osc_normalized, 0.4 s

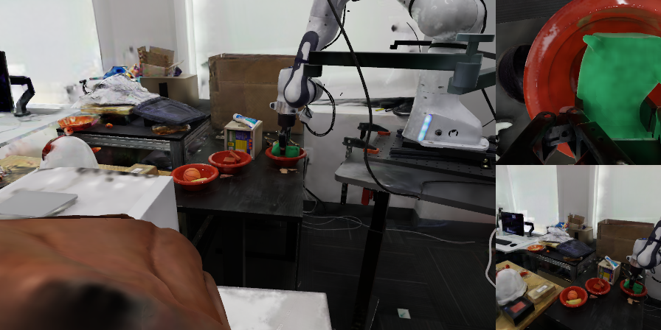R 519 -140 51, 0 1 -100, -21 98 1, 54. Camera 5 1104 558, 45 -80 -39, -87 -49 0

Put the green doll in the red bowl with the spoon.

[-0.004, -0.002, 0.004, -0.004, 0.010, 0.008, -0.90]
